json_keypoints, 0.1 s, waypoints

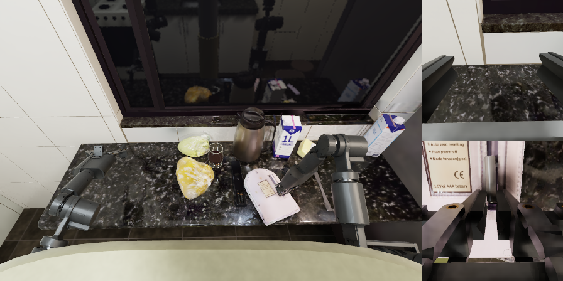R 501 -287 52, 11 5 -99, 37 -93 0, 9. L 651 403 161, 91 3 -40, 3 -100 0, 78. Base. Camera 118 -2 795, 67 0 -75, 0 -100 0
{"right": {"points": [487.6, -293.1, 171.4, 496.0, -273.5, 52.4, 506.8, -300.5, 52.3]}, "left": {"points": [541.2, 399.0, 209.2, 652.6, 353.8, 160.8, 649.3, 451.4, 160.7]}, "base": [0.0, 0.0, 0.000]}

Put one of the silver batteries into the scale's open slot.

{"right": {"points": [487.6, -292.9, 171.6, 494.3, -268.6, 52.6, 508.6, -305.4, 52.5]}, "left": {"points": [541.2, 399.8, 209.8, 652.3, 353.9, 161.5, 649.5, 451.5, 161.1]}, "base": [-0.5, 0.2, -0.001]}
